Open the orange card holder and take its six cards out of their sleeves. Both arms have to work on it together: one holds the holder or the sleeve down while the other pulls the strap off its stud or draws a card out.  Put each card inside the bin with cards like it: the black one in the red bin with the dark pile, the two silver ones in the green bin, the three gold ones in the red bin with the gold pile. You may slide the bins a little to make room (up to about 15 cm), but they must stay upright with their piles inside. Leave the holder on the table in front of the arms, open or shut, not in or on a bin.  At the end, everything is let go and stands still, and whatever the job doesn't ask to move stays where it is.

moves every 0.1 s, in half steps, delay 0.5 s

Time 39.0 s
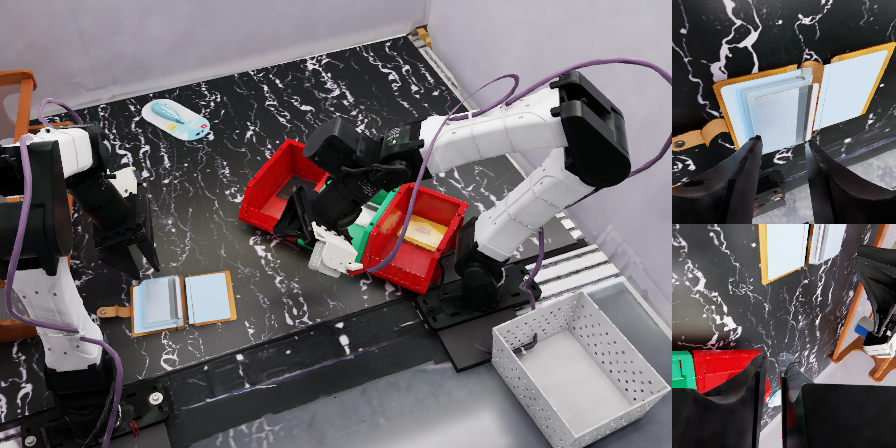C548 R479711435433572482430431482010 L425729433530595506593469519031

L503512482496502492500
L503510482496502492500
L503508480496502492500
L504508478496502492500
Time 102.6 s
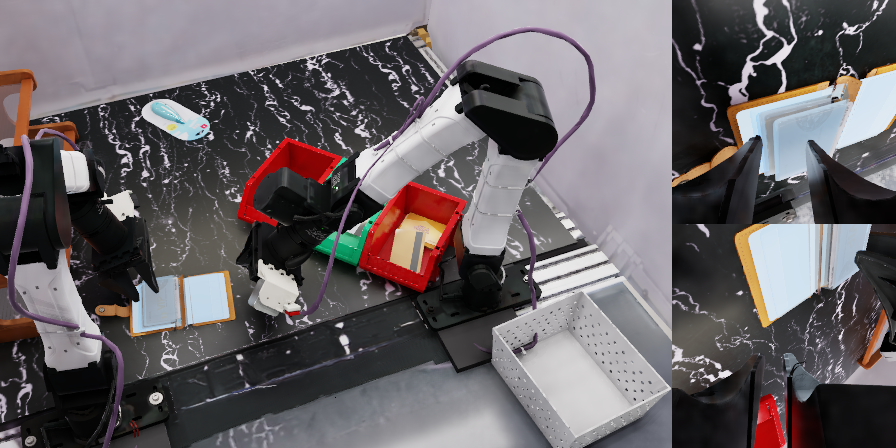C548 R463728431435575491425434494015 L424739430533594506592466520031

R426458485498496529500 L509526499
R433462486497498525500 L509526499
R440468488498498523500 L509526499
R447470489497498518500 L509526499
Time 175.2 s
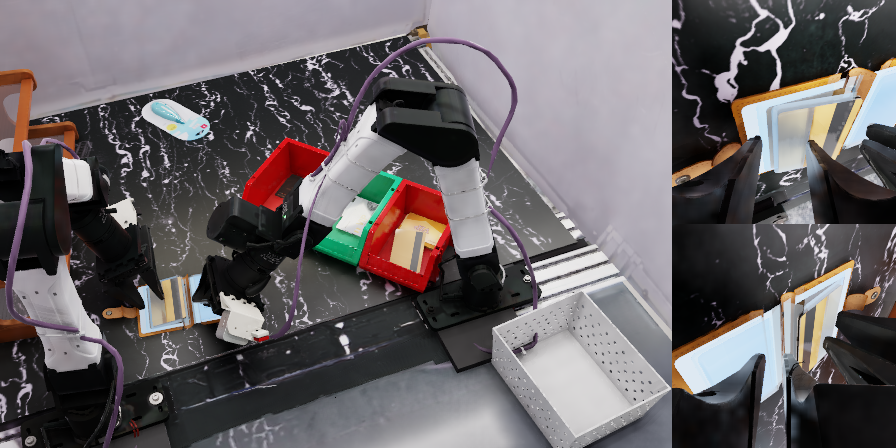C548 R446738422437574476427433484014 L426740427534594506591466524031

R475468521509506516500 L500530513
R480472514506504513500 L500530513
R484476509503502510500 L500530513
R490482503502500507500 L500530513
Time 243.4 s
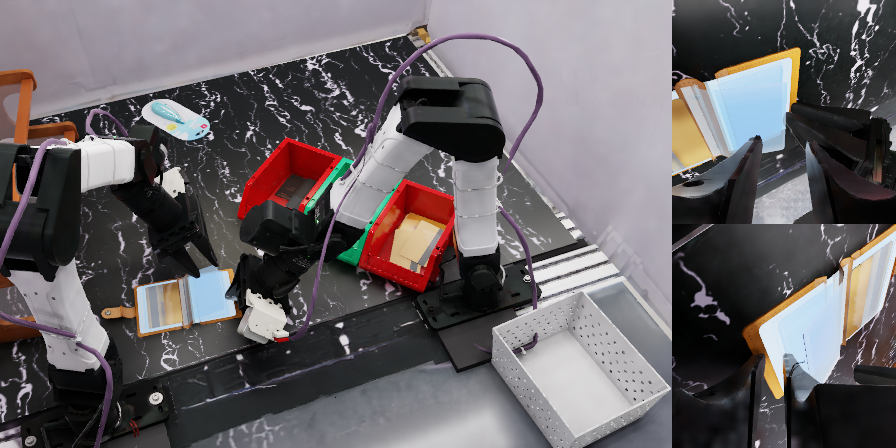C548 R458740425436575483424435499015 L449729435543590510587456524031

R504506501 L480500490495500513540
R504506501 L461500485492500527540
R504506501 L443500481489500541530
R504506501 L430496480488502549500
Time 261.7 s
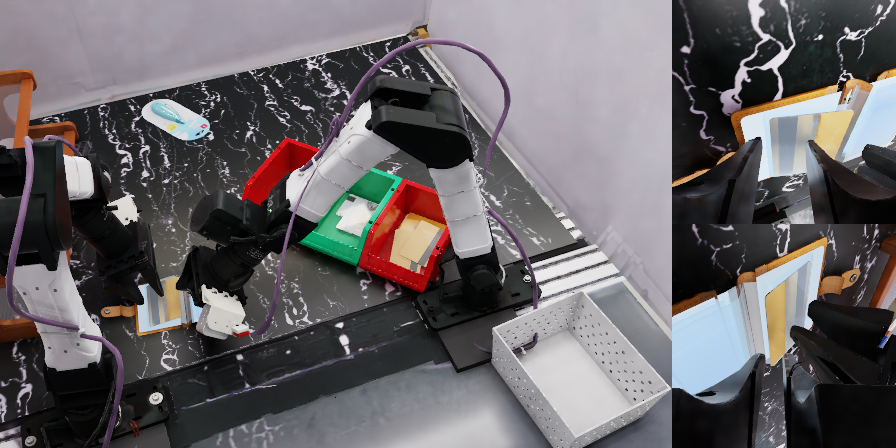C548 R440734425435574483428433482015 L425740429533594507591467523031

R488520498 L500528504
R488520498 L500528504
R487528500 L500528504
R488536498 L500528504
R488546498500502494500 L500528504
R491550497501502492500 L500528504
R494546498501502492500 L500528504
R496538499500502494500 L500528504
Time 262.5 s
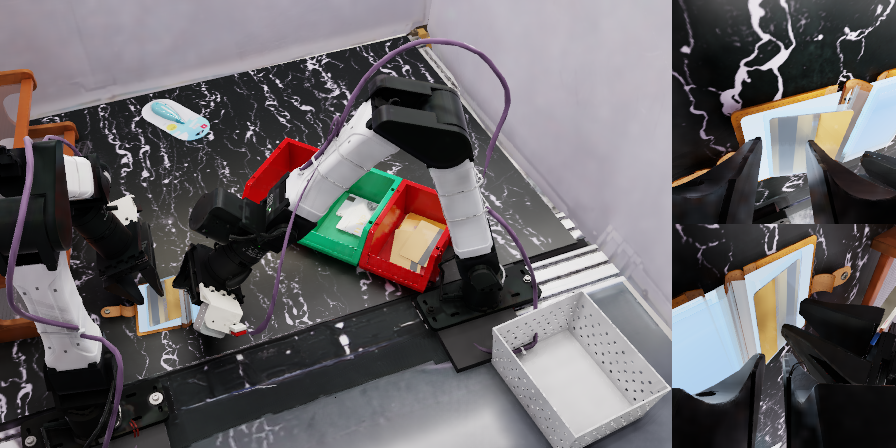C548 R438732425433572483430431482015 L425740429533594507591467523031

R497532501500502494500 L500528504
R499532502500502494500 L500528504
R499534502500502494500 L500528504
R502536501500502494500 L500528504
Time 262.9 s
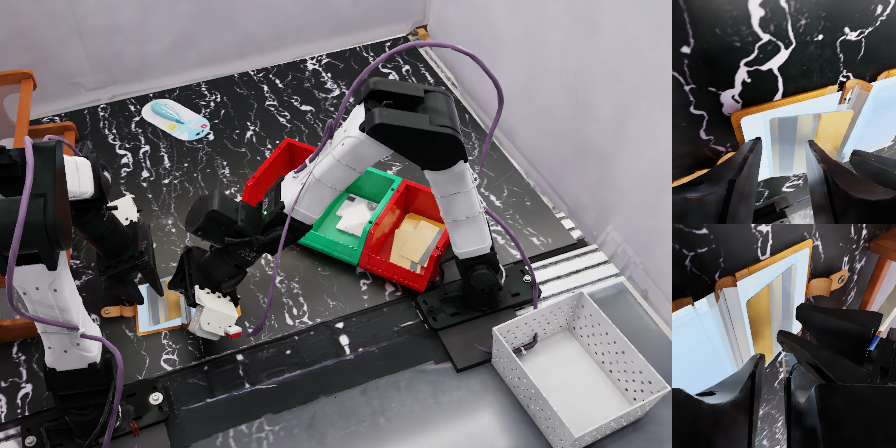C548 R436734424433572483430431482015 L425740429533594507591467523031

R504534501500502494500 L500528504
R504520501 L500528504
R504508501 L500528504
R504504501 L500528504
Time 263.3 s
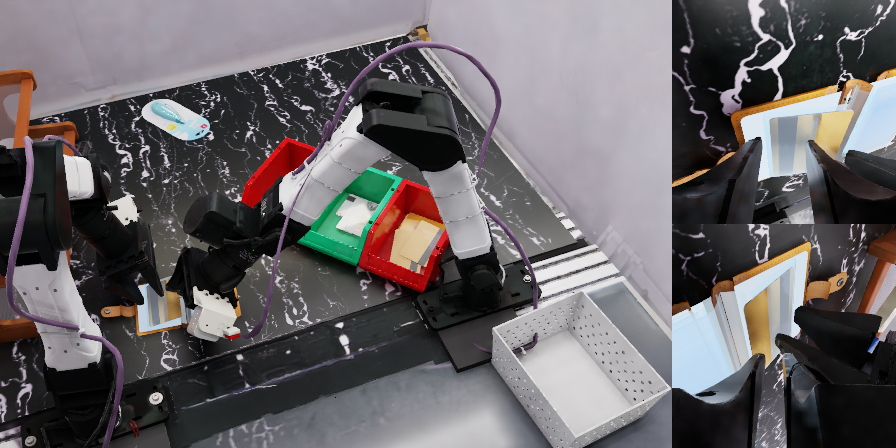C548 R436734424433572483430431482015 L425740429533594507591467523031

R502502501 L500528504
L500528504
L500528504
L500528504
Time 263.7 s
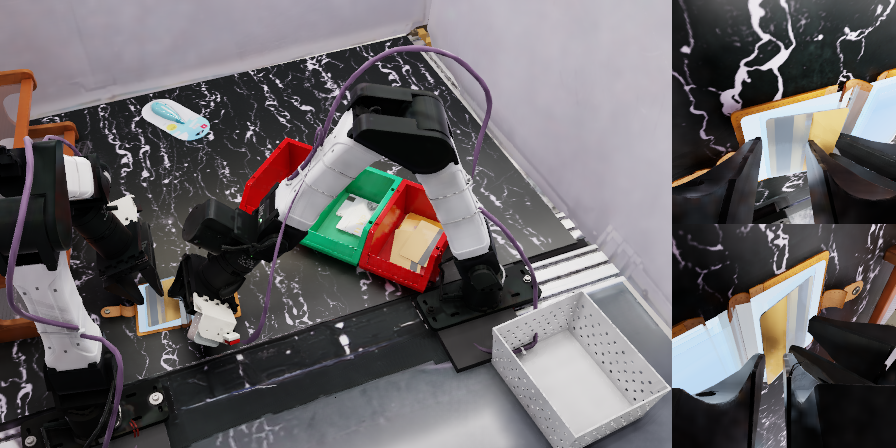C548 R436738424434573483429432482015 L425740429533594507591467523031

L500528504
L500528504
L500528504
L500528504
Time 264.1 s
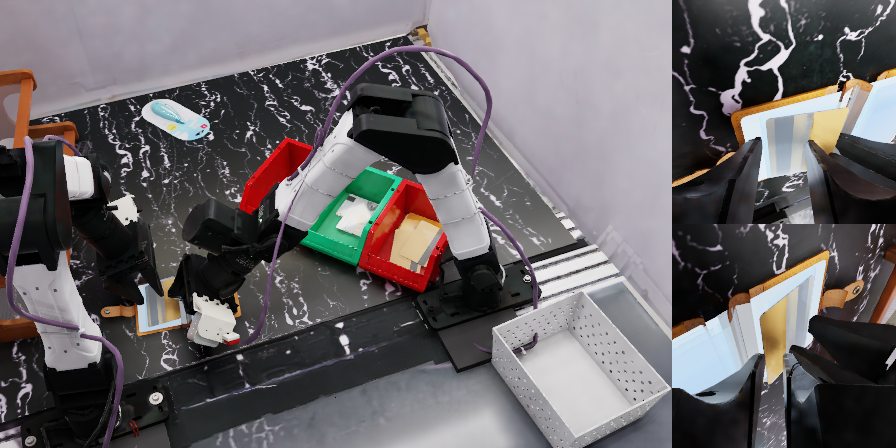C548 R436738424434573483429432483015 L425740429533594507591467523031

L500528504
L500528504
L500528504
L500528504
L500528504
L500528504
L500528504
R506500502 L500528504
R507496503 L500528504
R511496504 L500528504
R513498505 L500528504
R513498505 L500528504
R514498503 L500528504
R514498503 L500528504
R514498503 L500528504
R510496502 L500528504
R503488499 L500528504
R503486499 L500528504
R501488498 L500528504
R498490499 L500528504
R496492499 L500528504
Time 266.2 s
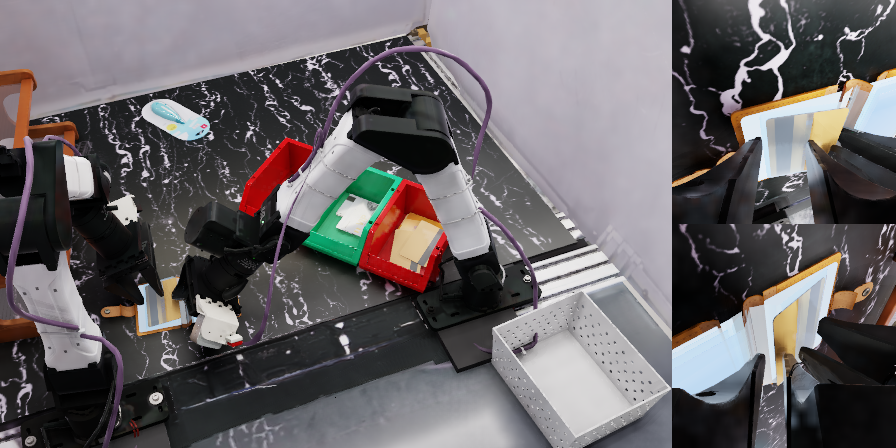C548 R437739424435575484427433483015 L425740429533594507591467523031

R498496499 L500528504
R496496499 L500528504
R496496499 L500528504
R496496499 L500528504
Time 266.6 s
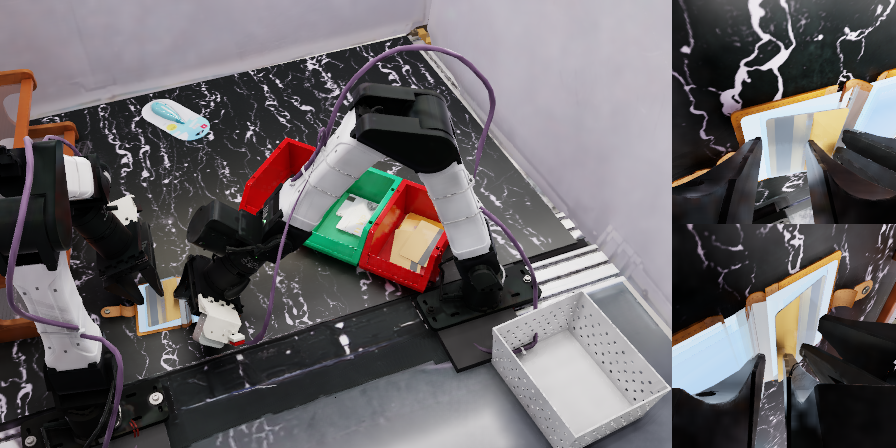C548 R438738424435574483428433483015 L425740429533594507591467523031

R498496499 L500528504
R498496499 L500528504
R498496499 L500528504
L500528504
L500528504
L500528504
R496502499 L500528504
R493504497 L500528504
R491506497 L500528504
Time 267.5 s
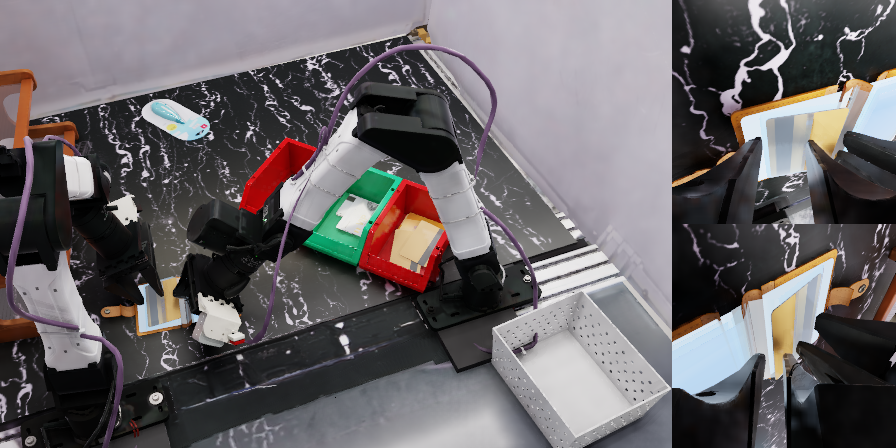C548 R438737424435574483428433482015 L425740429533594507591467523031

R488508498 L500528504
R488508498 L500528504
R488508498 L500528504
R488508498 L500528504
R488508498 L500528504
R488508498 L500528504
R490510498 L500528504
R494514500 L500528504
R499516502 L500528504
R500512500 L500528504
L500528504
L500528504
L500528504
L500528504
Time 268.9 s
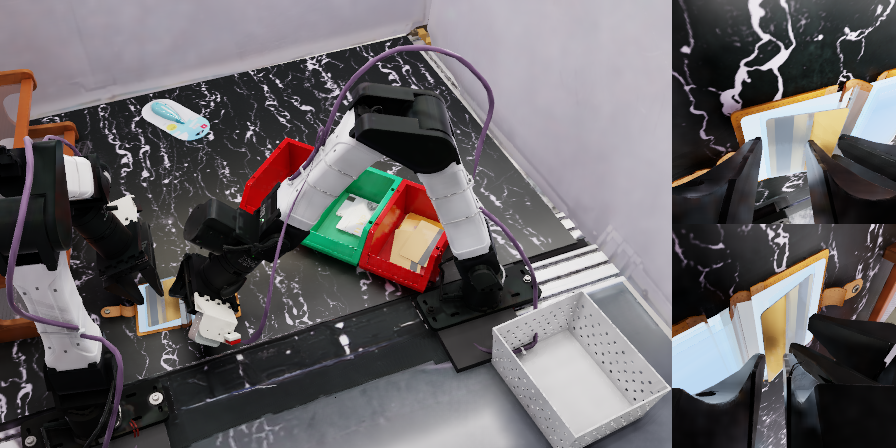C548 R437738424435574483428433482015 L425740429533594507591467523031

L500528504
L500528504
R502500501500502500495 L500528504
R502500501500502500495 L500528504
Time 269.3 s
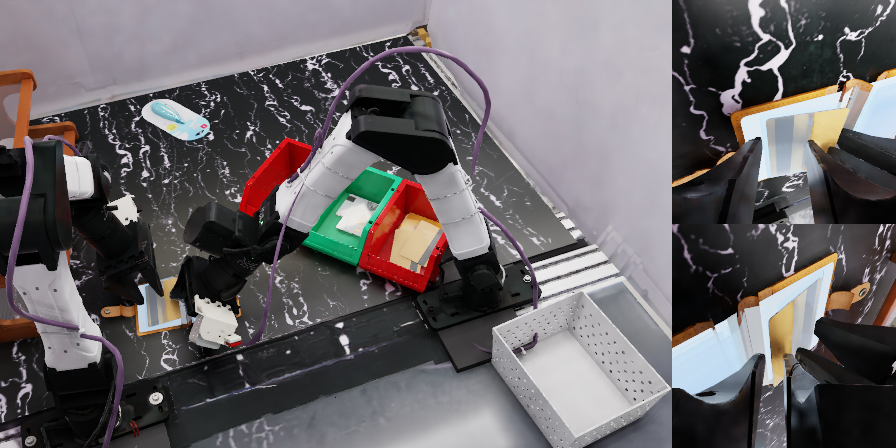C548 R436739424435574483428433482015 L425740429533594507591467523031

R502500501500502500495 L500528504
R502500501500502500495 L500528504
R501500503500500500495 L500528504
L500528504
L500528504
L500528504
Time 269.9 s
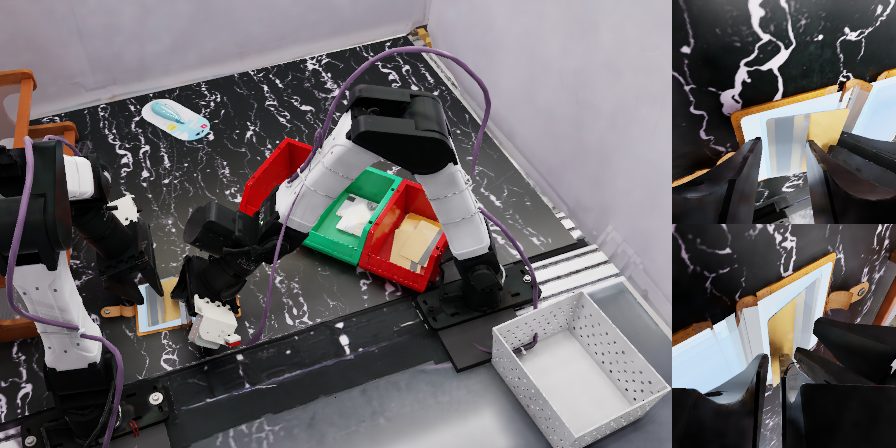C548 R436739424435574483428432483009 L425740429533594507591467523031

L500528504
L500528504
L500528504
L500528504
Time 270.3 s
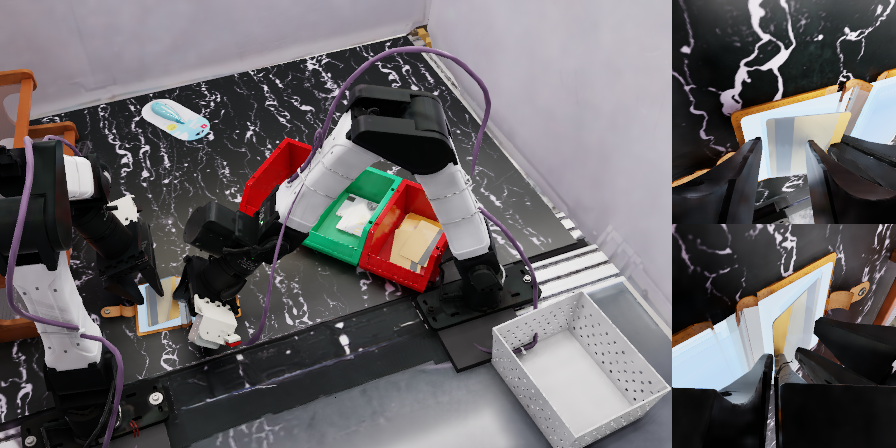C548 R436739424435574483428432483003 L425740429533594507591467523031

L500528504
R503498499 L500528504
L500528504
R504498500 L500528504
R506498500 L500528504
R512496502 L500528504
R518494503 L500528504
R523494502 L500528504
R528492504 L500528504
R532490506 L500528504
R531488507 L500528504
R528492506 L500528504
R523494507 L500528504
R521494506 L500528504
R519494507 L500528504
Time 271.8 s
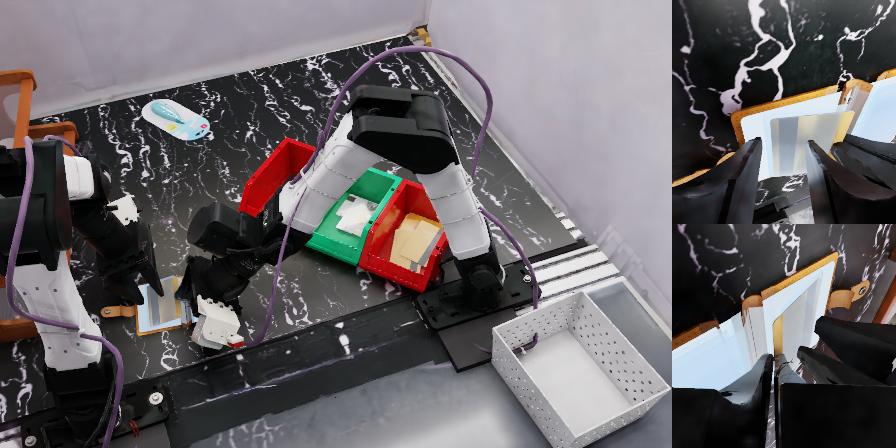C548 R438738424433573483429431483003 L425740429533594507591467523031

R519494507 L500528504
R519494507 L500528504
R518496504 L500528504
R509496503 L500528504
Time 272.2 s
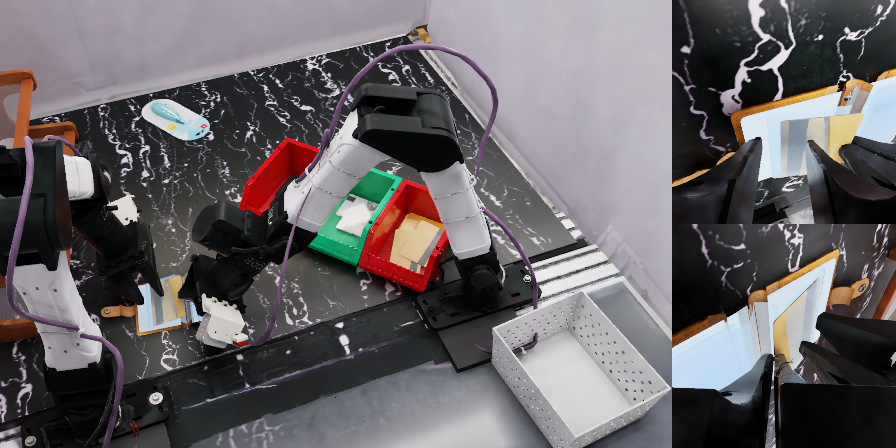C548 R439738424433573483430431482003 L425740429533594507591467523031

L500528504
L500528504
L500528504
L500528504
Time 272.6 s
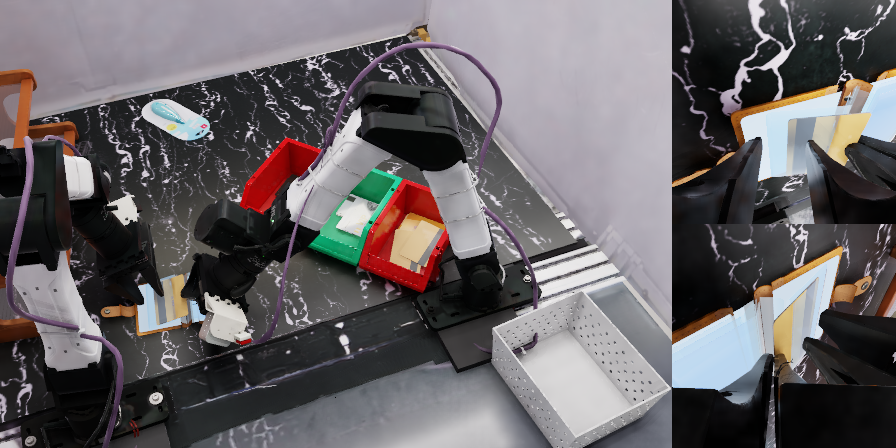C548 R441737425434573483429432482003 L425740429533594507591467523031

R498500499500502500511 L500528504
R500500500500502500511 L500528504
R500500500500502500509 L500528504
L500528504
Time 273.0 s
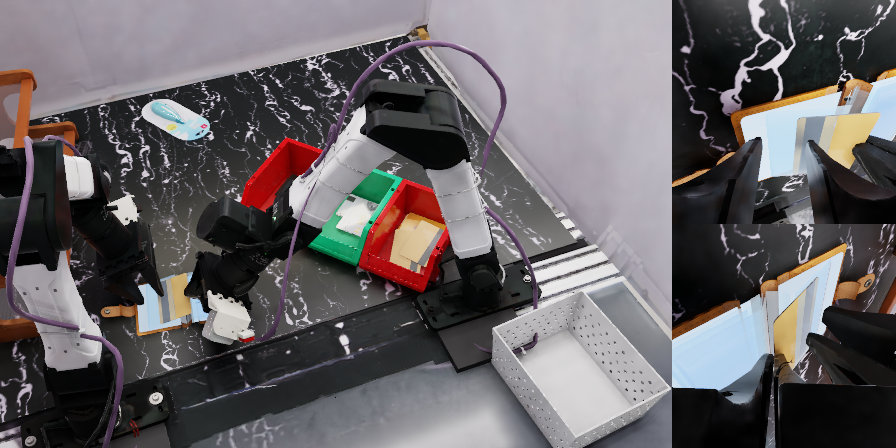C548 R441737425435574483428433482002 L425740429533594507591467523031

L500528504
L500528504
L500528504
R498506499 L500528504
R494508500 L500528504
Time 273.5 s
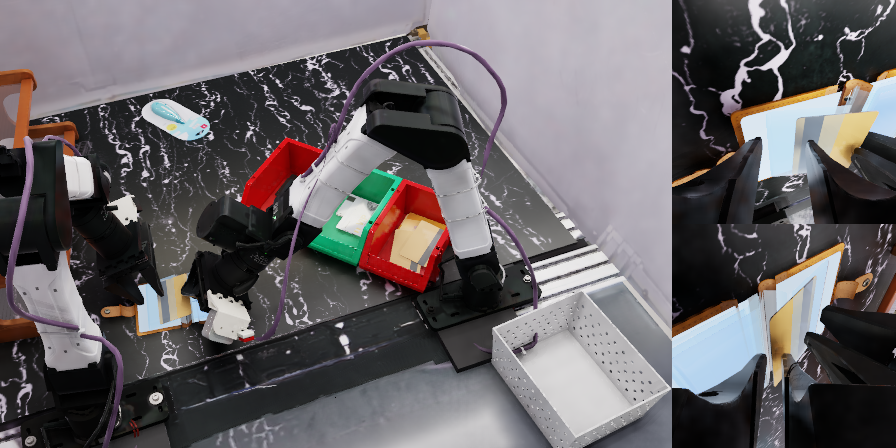C548 R441737425434574483429432483013 L425740429533594507591467523031

R490510498 L500528504
R488512498 L500528504
R488512498 L500528504
R488512498 L500528504
R487510500 L500528504
R489512500 L500528504
R489512500 L500528504
R489512500 L500528504
R489512500 L500528504
R493510502 L500528504
R498506499 L500528504
R503504499 L500528504
R503504499 L500528504
R503504499 L500528504
R503504499 L500528504
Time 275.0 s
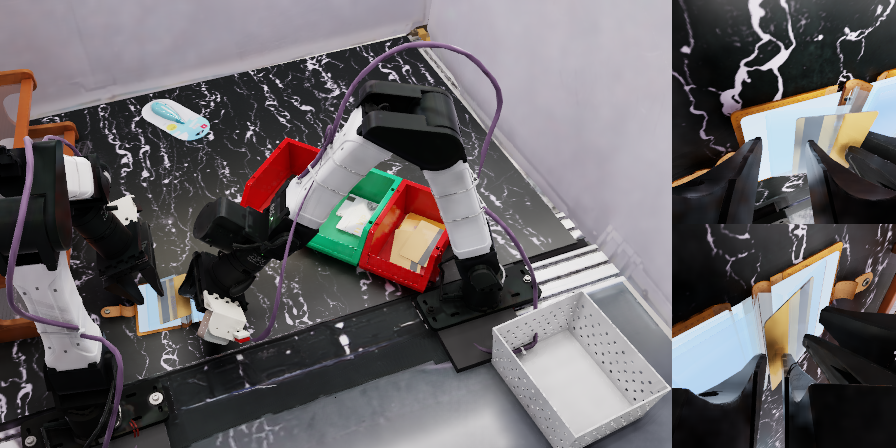C548 R439738425434573484429432483013 L425740429533594507591467523031

R503504499 L500528504
L500528504
R502502501 L500528504
R503504499 L500528504
R503502499 L500528504
L500528504
L500528504
L500528504
L500528504
L500528504
L500528504
L500528504
R502502501501498498495 L500528504
R502502501501498498495 L500528504
R502502501500498500494 L500528504
R498498499500500500495 L500528504
R498498499500500500495 L500528504
R500498500500500500495 L500528504
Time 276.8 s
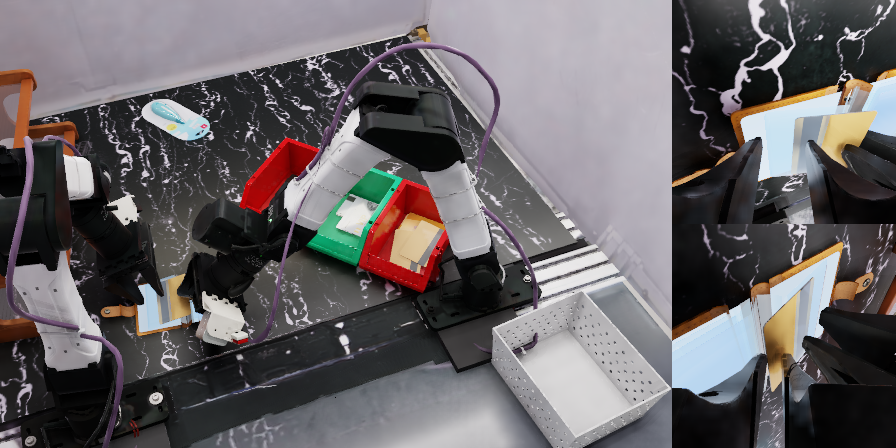C548 R439738425434574484428432483011 L425740429533594507591467523031

R500498500500500500504 L500528504
L500528504
R516494504 L500528504
R531488509 L500528504
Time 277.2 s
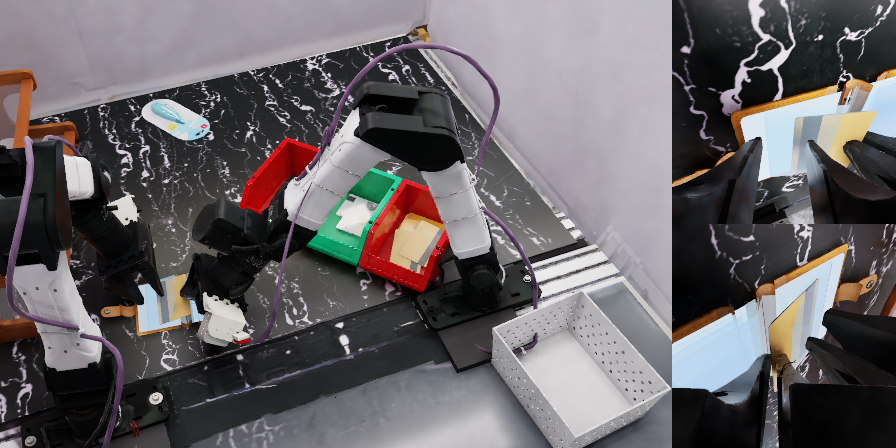C548 R440738425435574484428433483006 L425740429533594507591467523031

R555476514 L500528504
R579466517 L500528504
R585440519 L500528504
R578420520 L500528504
R583414524498512493504 L500528504
R592412528496524492504 L500528504
R601432531494534487500 L500528504
R608454538496542483500 L500528504
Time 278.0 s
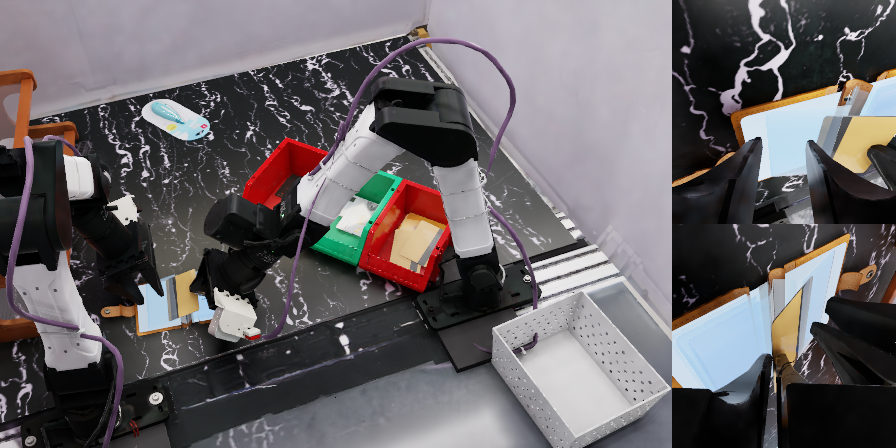C548 R447734426434574484428432483004 L425740429533594507591467523031

R593478537496538483500 L500528504
R595486537496540482500 L500528504
R595482537496542483500 L500528504
R586478534498540489500 L500528504
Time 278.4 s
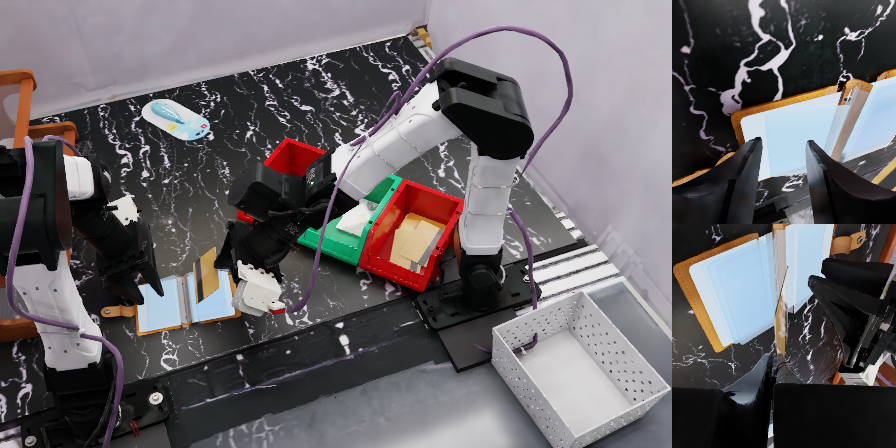C548 R457720429435575487426434488000 L425740429533594507591467523031

R587470535498542489500 L500528504
R589470537498542489500 L500528504
R581474534498540489500 L500528504
R581466534499540491500 L500528504
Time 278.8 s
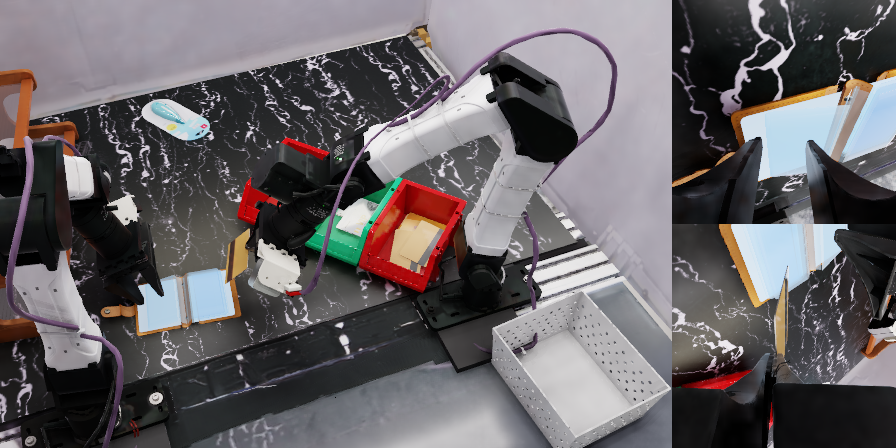C548 R468716432440580495420440501000 L425740429533594507591467523031

R582460537498542493500 L500528504
R574456536500540496500 L500528504
R579458540500540496500 L500528504
R585464542500540496500 L500528504
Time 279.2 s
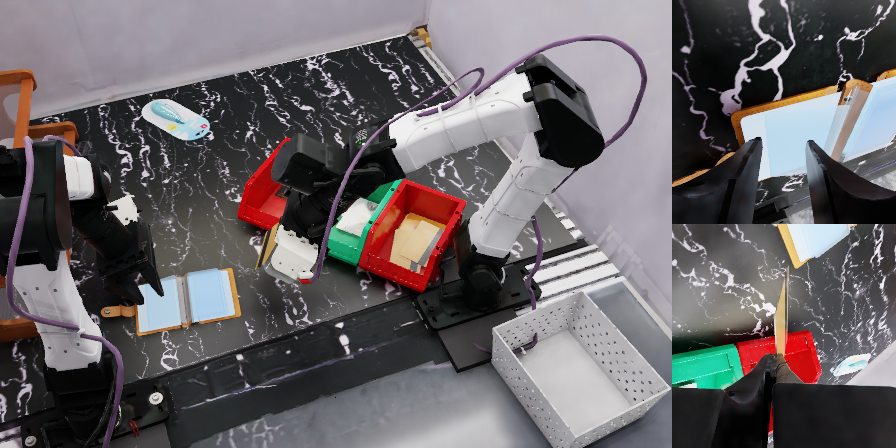C548 R482713436448585504416448518000 L425740429533594507591467523031

R591472542500540494500 L500528504
R593476541500538494500 L500528504
R594480539502536494500 L500528504
R596484540502536494500 L500528504
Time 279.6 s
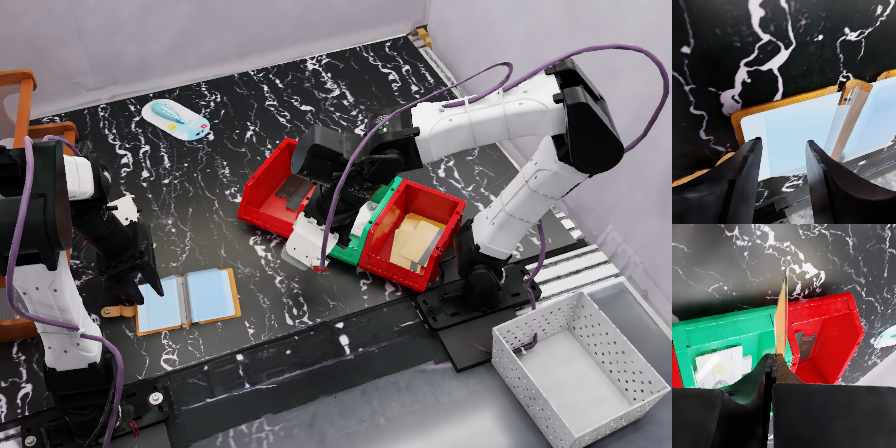C548 R494710440455589510417454532000 L425740429533594507591467523031

R599490539502534494500 L500528504
R601494540501534492500 L500528504
R604502537500532489500 L500528504
R603512532499530487500 L500528504
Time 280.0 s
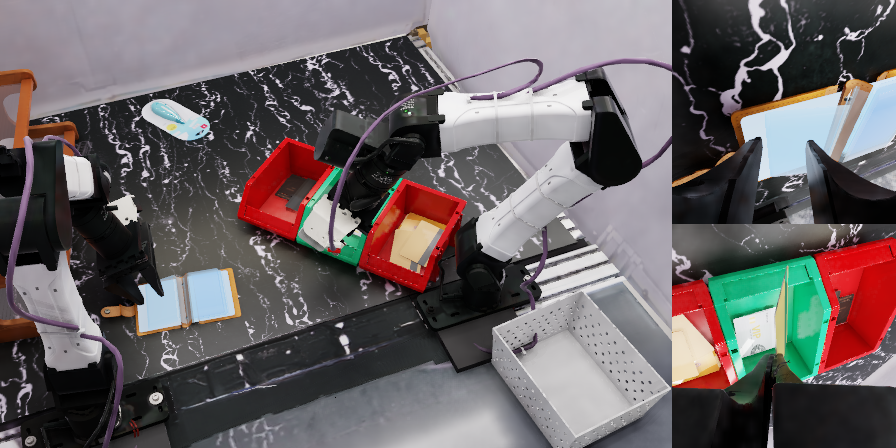C548 R507707445462591516421459546000 L425740429533594507591467523031

R602520529499526485500 L500528504
R596526523497522486500 L500528504
R575552515498514489500 L500528504
R552568509497506490500 L500528504
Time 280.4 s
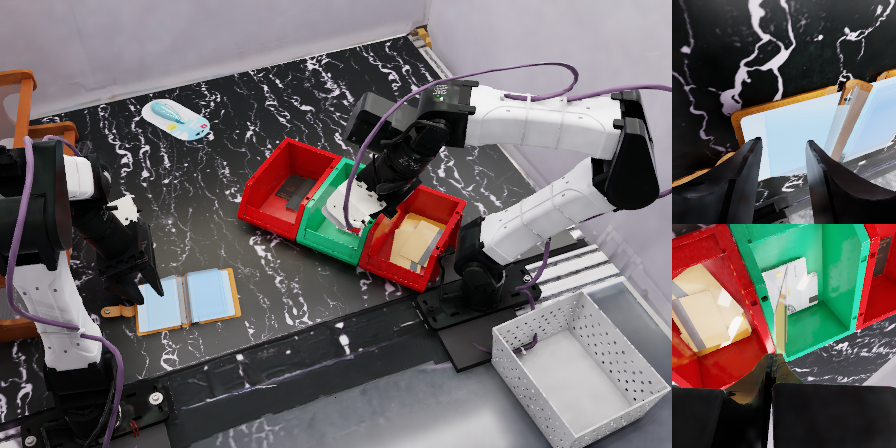C548 R521705451468592522430461560000 L425740429533594507591467523031

R533576504498498493500 L500528504
R511552506 L500528504
R496540511504496506500 L500528504
R486534510505496508500 L500528504
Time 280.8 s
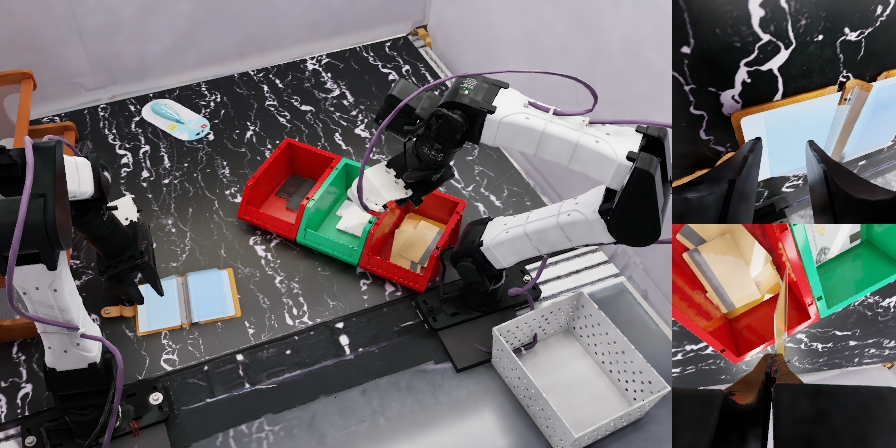C548 R536706456478594527441465572000 L425740429533594507591467523031

R488538508504496508500 L500528504
R488536508504498508500 L500528504
R488530508504498508500 L500528504
R488526508505498508500 L500528504
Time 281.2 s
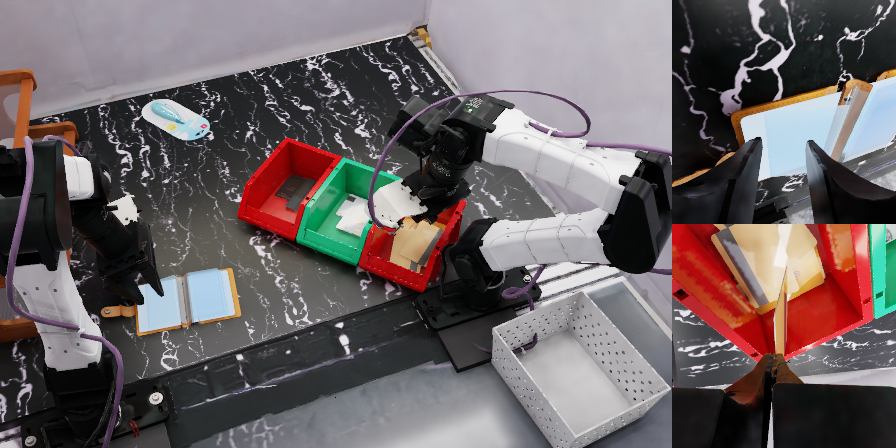C548 R542716455484596524439471574000 L425740429533594507591467523031

R488524508506498507500 L500528504
R488524508506498507500 L500528504
R490524509504498506500 L500528504
R490518509504498506500 L500528504
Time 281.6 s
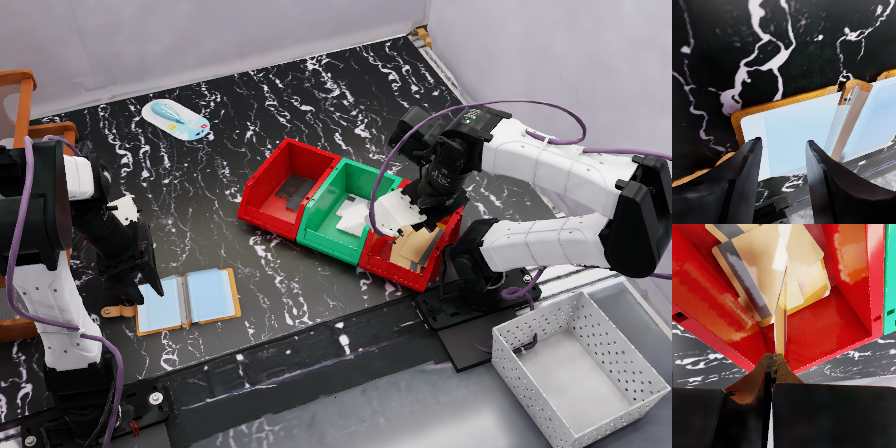C548 R541721455483596523439471574000 L425740429533594507591467523031

R491512507504498506500 L500528504
R491508507504498506500 L500528504
R492508505504498506500 L500528504
R493508506504498506500 L500528504
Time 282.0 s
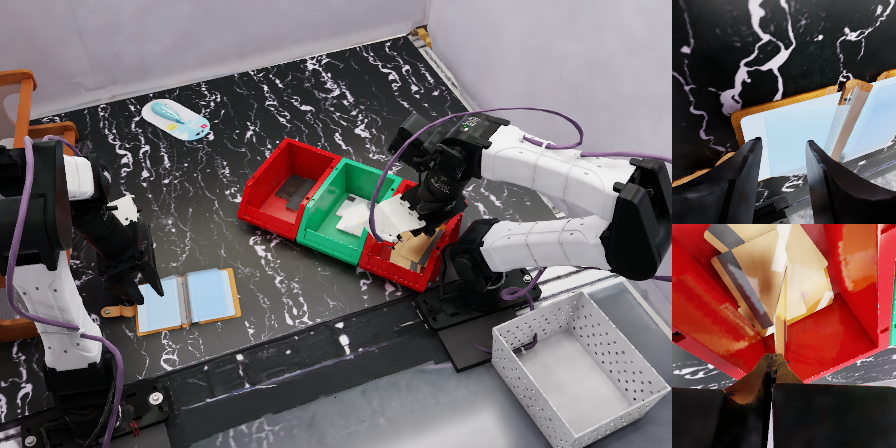C548 R541724455483596524439471573000 L425740429533594507591467523031

R494508504 L500528504
R494506504 L500528504
R494502504 L500528504
R497500503 L500528504
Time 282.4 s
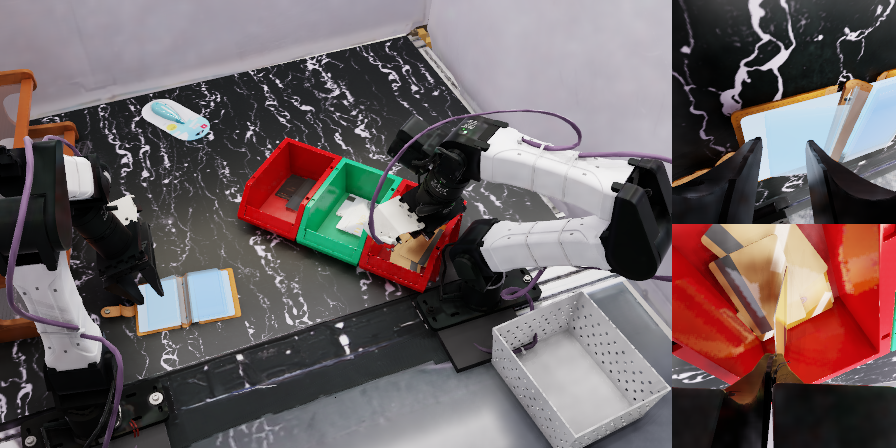C548 R541725455482595524439470573000 L425740429533594507591467523031

L500528504
L500528504
L500528504
L500528504
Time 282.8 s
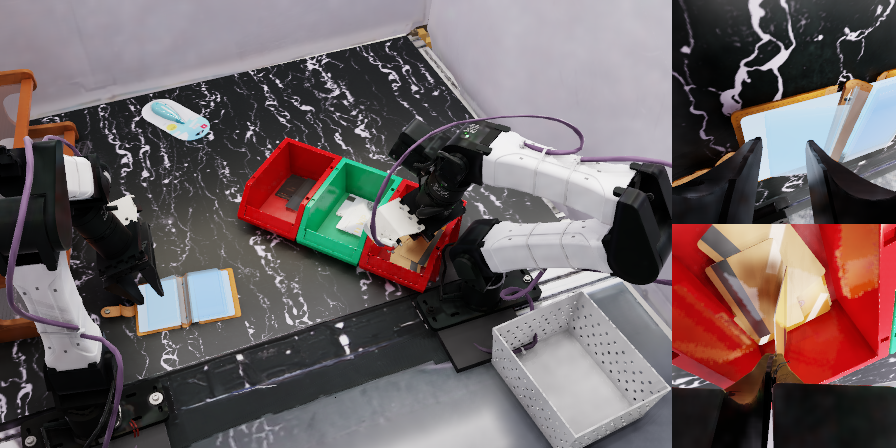C548 R540726456480595525439468572000 L425740429533594507591467523031

R501502498499502497530 L501504503
R501502498499502497530 L501482503
R501502498499500497524 L501454503
L500428504
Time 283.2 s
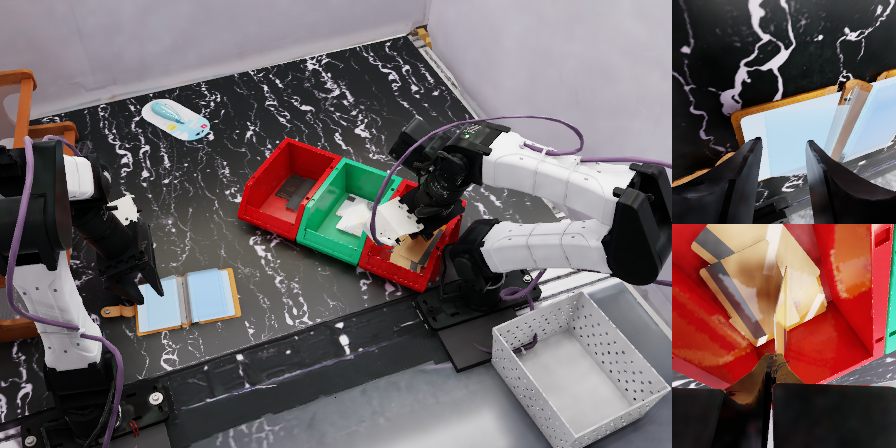C548 R540725456479594526439467572000 L425740429533594507591467523031

R502452501 L499398508
R502404501 L500382504
R499358502 L502376494
R497336501 L503374486492500499500
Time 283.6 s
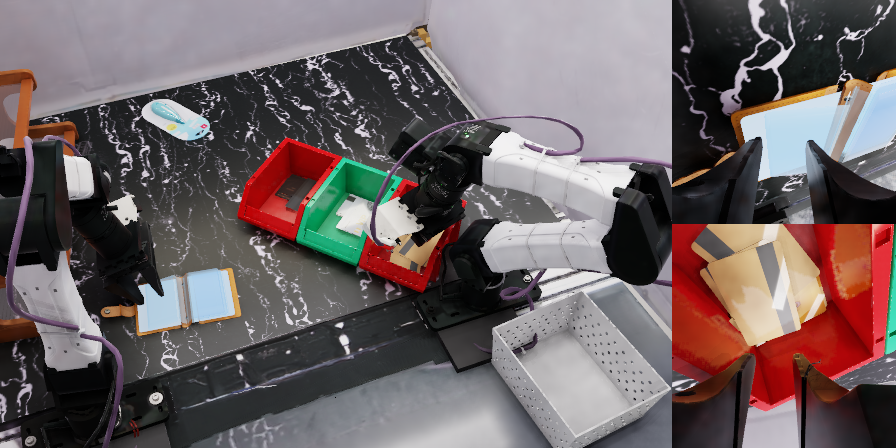C548 R540725456479594526439467572030 L425740429533594507591467524031

R509392493 L504410482490500498500
R520448486494500493500 L505448481490500498500
R523492485493500491500 L504480478490500498500
R518496487496500494500 L504492484492500499500
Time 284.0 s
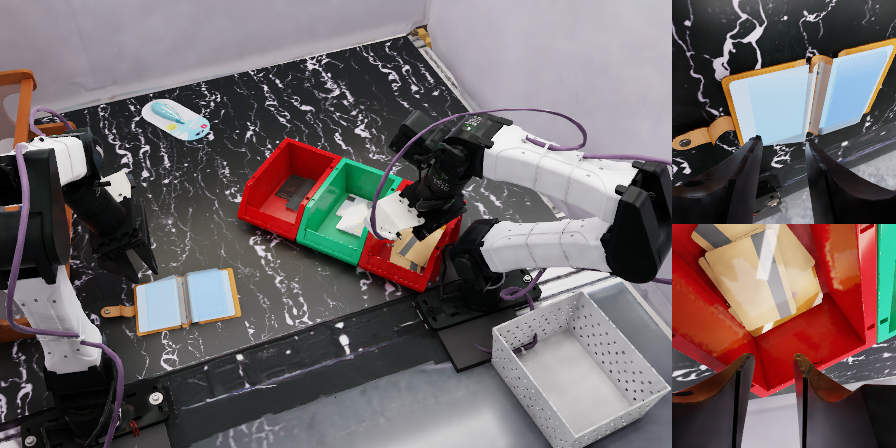C548 R539715457478594527439465572030 L425724432532594511592466522031

R509494493 L502492494
R506492496 L503492497
R503492497 L502492501
R501490498 L499492502
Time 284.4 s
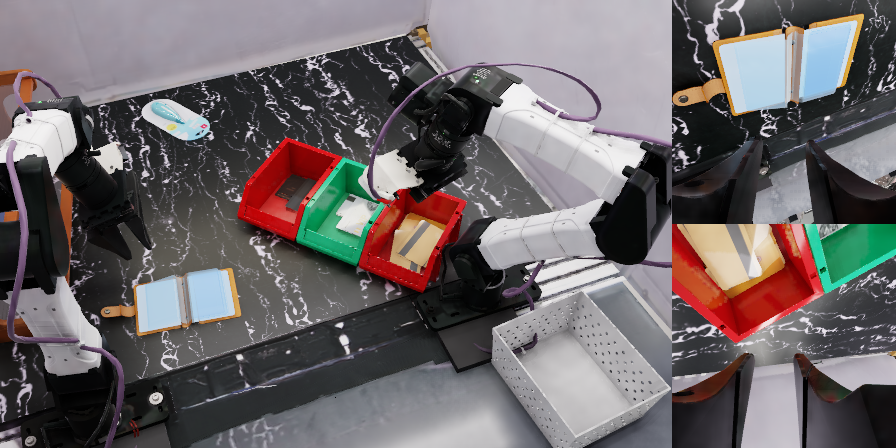C548 R538702457478594527440466572030 L425714431532594510592466522031

R497490501 L500494506
R497492501 L500498504
R497496501
hold
